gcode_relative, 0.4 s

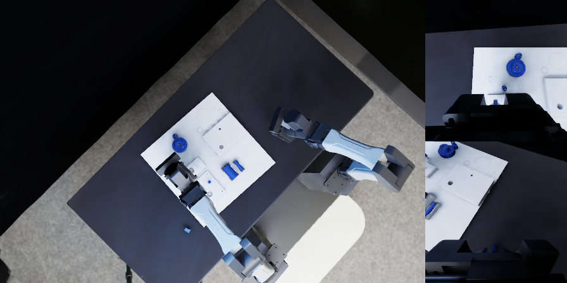R 303 -202 34, 52 19 -83, 34 -94 0, 36. L 473 186 59, 49 -6 -87, -12 -99 0, 8. Camera 402 99 1428, 5 -6 -100, -75 -66 0

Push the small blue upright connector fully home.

T2 G91 G1 X-5.4 Y1.1 Z-4.7 A-0.4 B-3.2 C0.0 S7.5
